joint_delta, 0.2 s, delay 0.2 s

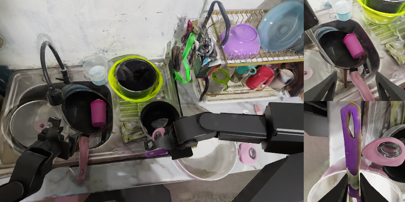R joints -91 59 113 -129 -72 21 68, 251 -206 162, -4 8 -100, 100 6 -4, 17. L joints 25 -45 -59 135 32 46 -59, 353 138 154, 69 -32 -65, -42 -91 -1, 60. Camera 119 -74 823, 43 -12 -89, -14 -99 7

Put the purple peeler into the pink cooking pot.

R470582500578521635472485 L500500500500500500500501
